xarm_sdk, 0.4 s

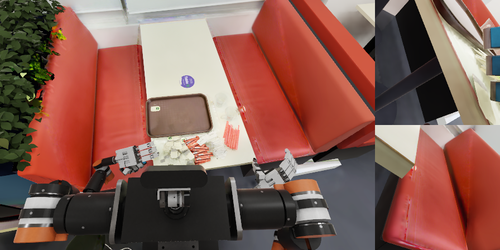R 284 -482 63, 78 -1 -63, -1 100 -3, 142, tips -102 -34 149, -164 -200 127, -135 -219 125, -105 -237 123. L 345 185 -9, 50 -44 -74, 42 -63 66, 67, tips -101 56 141, -117 143 144, -85 152 141, -54 161 136. Camera -94 -22 1142, 50 -3 -87, -3 -100 2
right.set_servo_cartesian([284.2, -481.9, 63.1, -177.4, 51.2, -177.2])
right.set_gripper_position(847)
right.move_thumb(-101.6, -33.7, 149.4)
right.move_index(-163.8, -200.4, 126.8)
right.move_middle(-134.6, -218.7, 124.8)
right.move_ring(-105.3, -236.9, 122.8)
left.set_servo_cartesian([345.1, 184.5, -8.9, 138.3, -7.6, 40.2])
left.set_gripper_position(391)
left.move_thumb(-101.2, 56.4, 140.5)
left.move_index(-116.8, 143.4, 143.6)
left.move_middle(-84.9, 152.1, 140.8)
left.move_ring(-53.9, 161.2, 135.5)

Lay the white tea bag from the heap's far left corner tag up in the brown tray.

right.move_index(-163.7, -200.3, 126.9)
left.set_servo_cartesian([345.9, 185.0, -4.0, 139.5, -7.7, 38.1])
left.set_gripper_position(293)
left.move_thumb(-100.5, 61.2, 138.2)
left.move_index(-109.2, 131.4, 141.4)
left.move_middle(-76.4, 137.6, 136.5)
left.move_ring(-46.3, 146.8, 129.6)
